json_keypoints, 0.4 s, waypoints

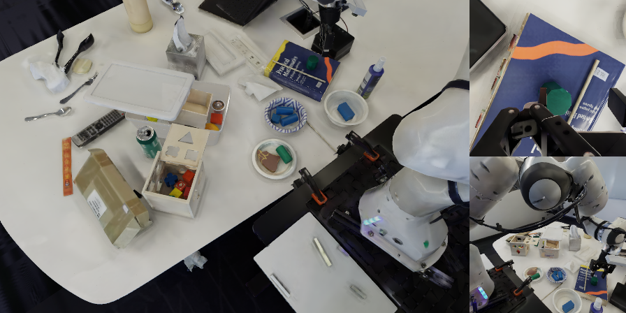R 524 -332 135, -25 9 -96, -71 66 24, 66. Camera 60 470 978, 35 -30 -89, -63 -78 1
{"arm": {"points": [553.3, -342.3, 251.3, 554.0, -360.1, 125.1, 493.1, -303.8, 145.8]}}

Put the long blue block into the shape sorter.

{"arm": {"points": [440.9, -314.3, 246.6, 438.9, -342.4, 123.4, 415.7, -267.6, 132.0]}}
